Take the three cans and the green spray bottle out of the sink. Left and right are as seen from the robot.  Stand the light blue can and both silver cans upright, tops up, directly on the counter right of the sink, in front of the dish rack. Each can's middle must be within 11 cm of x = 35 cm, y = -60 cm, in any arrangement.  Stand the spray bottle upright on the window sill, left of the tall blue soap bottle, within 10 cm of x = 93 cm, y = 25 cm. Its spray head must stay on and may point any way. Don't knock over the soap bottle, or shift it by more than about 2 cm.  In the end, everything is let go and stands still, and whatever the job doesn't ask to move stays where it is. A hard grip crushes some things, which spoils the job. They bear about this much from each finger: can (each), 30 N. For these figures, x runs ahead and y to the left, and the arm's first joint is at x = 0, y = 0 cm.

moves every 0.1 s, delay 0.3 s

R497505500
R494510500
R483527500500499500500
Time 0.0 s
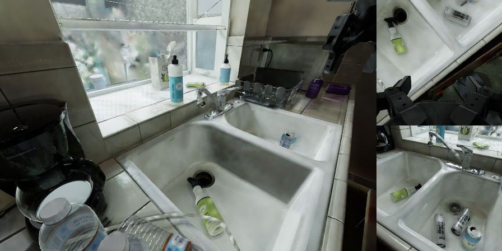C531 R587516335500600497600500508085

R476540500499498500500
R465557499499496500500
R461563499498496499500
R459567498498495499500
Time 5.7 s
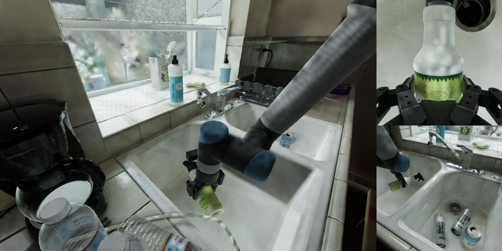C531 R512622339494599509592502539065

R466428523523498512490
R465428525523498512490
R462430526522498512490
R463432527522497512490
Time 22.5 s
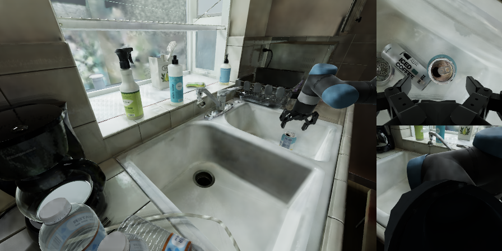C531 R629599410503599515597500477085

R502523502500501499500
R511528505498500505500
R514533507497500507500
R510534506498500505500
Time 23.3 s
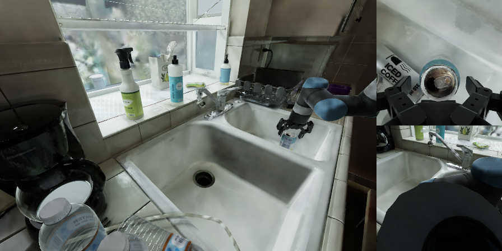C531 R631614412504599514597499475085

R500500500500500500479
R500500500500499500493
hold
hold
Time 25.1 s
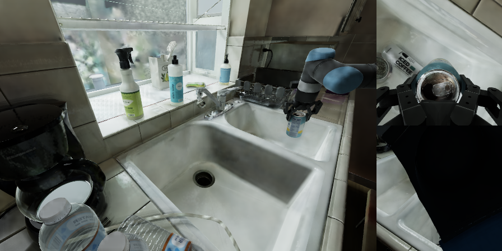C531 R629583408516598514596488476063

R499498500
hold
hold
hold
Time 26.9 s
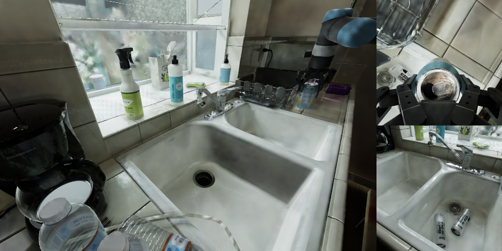C531 R646555428512599512597491476063

R558507552500500504500
R557512550500500505500
R556513548500500505500
R549520542500501504500
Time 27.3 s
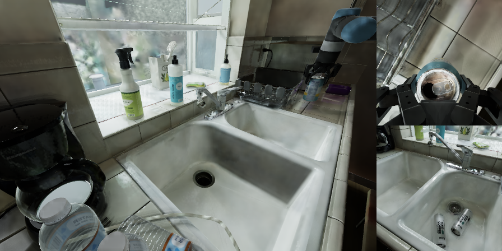C531 R666553448508599513597496476063

R542524535500501503500
R527528522
R516526513
R506520504
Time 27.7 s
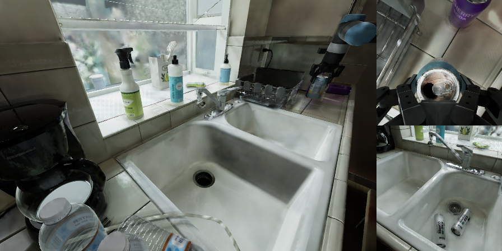C531 R685557464503599514597501476063

R504514502
R502508500500500501522
R502507500500500501522
R501505499500500501522
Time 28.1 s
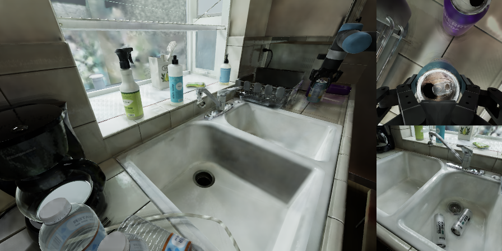C531 R690565469502599514597502476063

R502505499499500501510
R501505499
R502504500
R501503500
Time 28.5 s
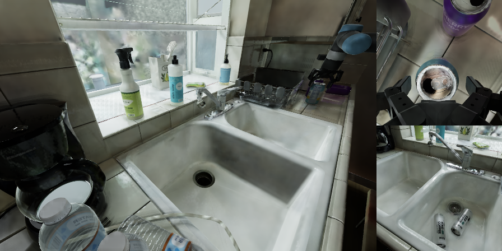C531 R690565469501599515597502476085

hold
hold
hold
hold
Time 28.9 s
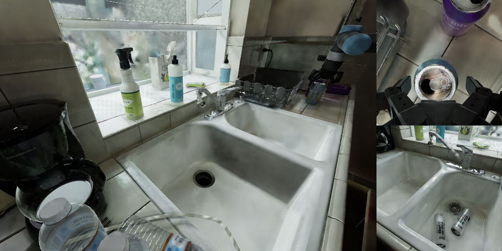C531 R691566469501599514597503476085

hold
R500492500
R500484500
R495468495500498499500
R490457491499496498500
R475460477497490497500
R463471466496485496500
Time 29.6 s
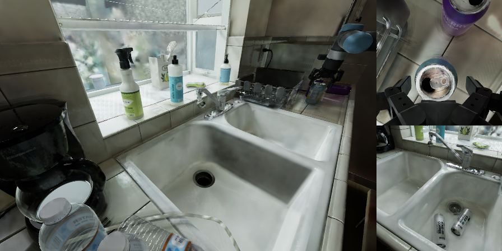C531 R690564469500599513597503476085

R449490453494479494500
R445501450493477493500
R442512449493476493500
R444514451494477494500
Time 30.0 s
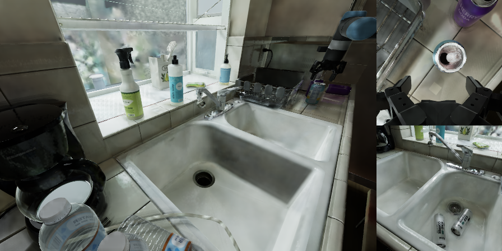C531 R681553460502600509599499489085

R445518453495478495500
R446520453495478495500
R448525454496478496500
R449526455496477497500
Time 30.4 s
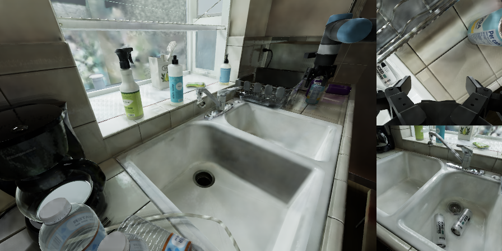C531 R661558442508600502598491518085

R452531455498477500491
R453533456499478501491
R458538456500479503491
R461539459500479503500
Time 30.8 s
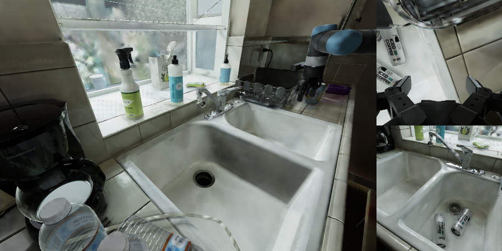C531 R643568425512599498589490545085

R467546458501479507500
R469550458501479509500
R477556456499478513500
R483558456497477516500
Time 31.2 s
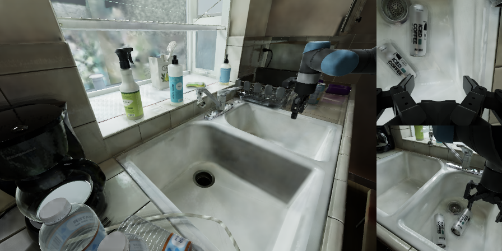C531 R628583410509600500574493567076

R494556459494478519500
R500552463493479520500
R505537474493484515500
R505526481495489511500
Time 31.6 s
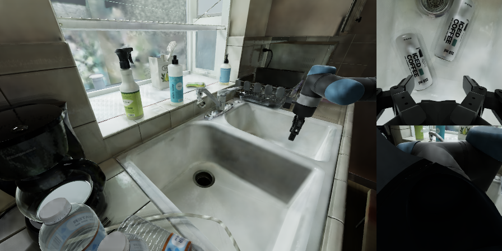C531 R620603395492600499553505585076

R503511492497495505500
R501505496499498502500
hold
hold
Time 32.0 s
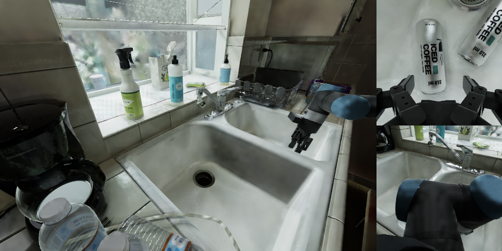C531 R621616386475596488534520592076

hold
hold
R497501497501500499500
R495503494502500498500
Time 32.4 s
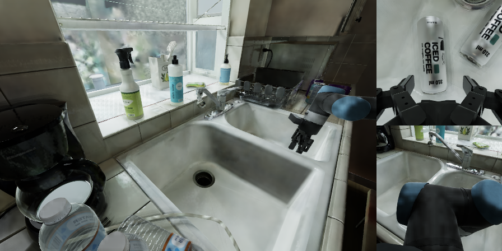C531 R621616385474596487533521592076

R492510489
R491515486501498500500
R495525487497496504500
R499531490494495507500
R501534494494496507500
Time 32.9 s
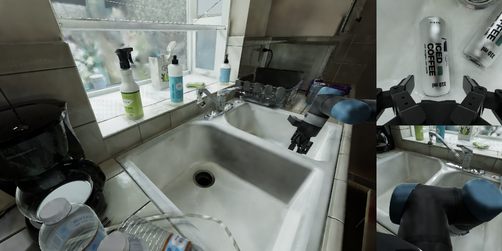C531 R619618383476596489533519593076

R500532495496497506500
R499522497498499503500
R498514499
R498505500500500500479
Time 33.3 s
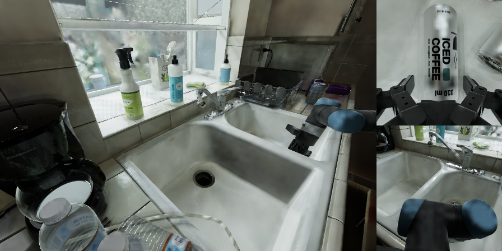C531 R618629379470594482526526593076

R499502501501500500479
R500500501501500500480
R500500501500500500494
hold
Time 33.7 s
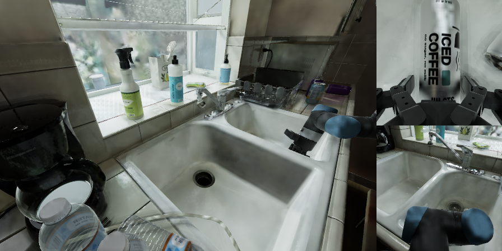C531 R618634378468593481525528593068

hold
hold
hold
R501493501
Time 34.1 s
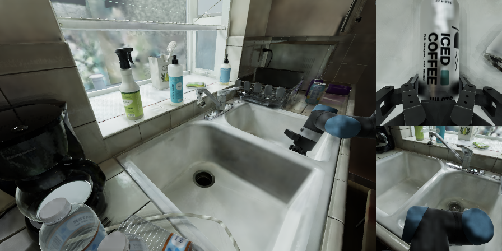C531 R618634379468593481525528593055

R502487502
R505468507502498495500
R507455512503496491500
R510439521506491482500
R512435527508488477500
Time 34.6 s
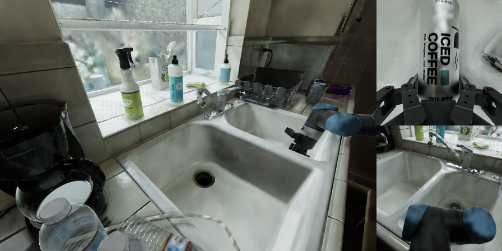C531 R618631379468593481525528593055

R515435531510486474500
R517440530509487475500
R514456523507490482500
R510468517504492487500
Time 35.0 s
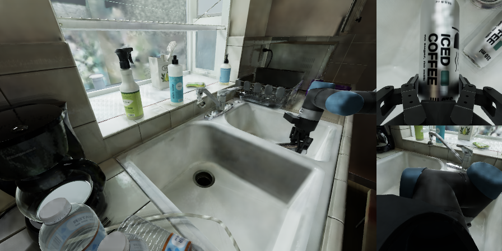C531 R622611386492599486519516597055

R505485508502496495500
R502491505501498498500
R500498501
R500498501
